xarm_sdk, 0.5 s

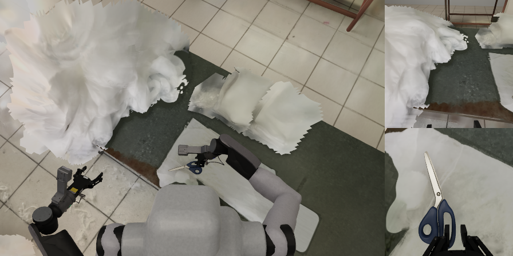R 361 -14 38, 3 35 -94, 100 -8 1, 17. L 265 425 214, 76 -31 -57, -39 -92 -1, 70. Camera 5 -8 1332, 38 1 -93, 0 -100 -1
right.set_servo_cartesian([361.2, -14.1, 37.6, 179.6, -20.6, 85.6])
right.set_gripper_position(207)
left.set_servo_cartesian([265.3, 424.8, 214.0, -179.3, -55.5, -23.3])
left.set_gripper_position(850)

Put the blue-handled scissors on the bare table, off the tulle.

right.set_servo_cartesian([360.6, -13.2, 29.3, 179.8, -20.8, 85.6])
right.set_gripper_position(200)
